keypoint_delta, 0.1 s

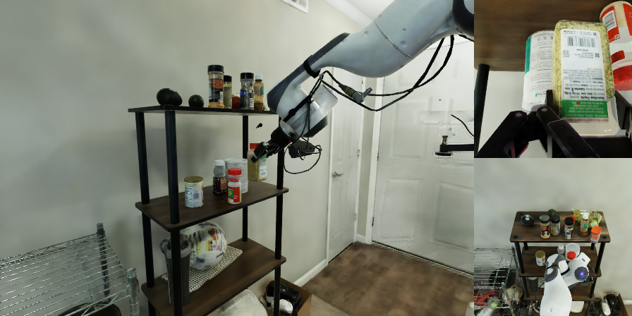R 84 142 870, -55 67 50, -67 -1 -74, 59. Camera 308, 0 16 99, 100 0 0

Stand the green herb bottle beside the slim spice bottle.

R489535519475494478527496538
